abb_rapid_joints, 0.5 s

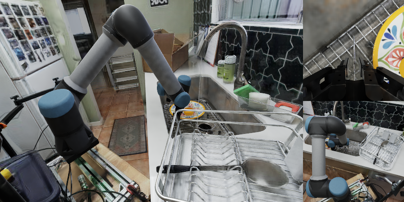R joints -209 -38 103 -147 -80 234, 586 -123 82, -2 21 -98, 99 12 0, 21. Camera -121 -622 692, 62 63 -47, 66 -74 -13
MoveAbsJ [-209.0,-38.5,102.9,-147.4,-79.8,233.7], vmax, fine, tool0;
g_MoveTo 20.6;

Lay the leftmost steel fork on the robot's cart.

MoveAbsJ [-208.2,-35.3,102.1,-149.9,-80.2,234.4], vmax, fine, tool0;
